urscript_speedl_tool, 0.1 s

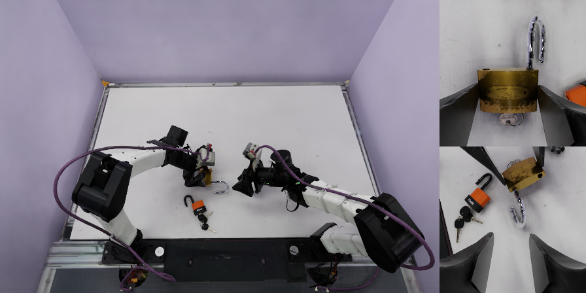R 48 845 365, -87 41 27, 41 31 86, 44. L -69 901 415, 77 64 -6, -3 -6 -100, 67. Camera 953, -1 86 51, 100 2 0

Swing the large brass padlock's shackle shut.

speedl(in_tool([-0.004, 0.000, 0.013, 0.00, 0.00, 0.00]), a=5) # right
rq_move(126) # right
speedl(in_tool([0.000, 0.000, 0.000, -0.19, 0.01, 0.15]), a=5) # left
rq_move(182) # left
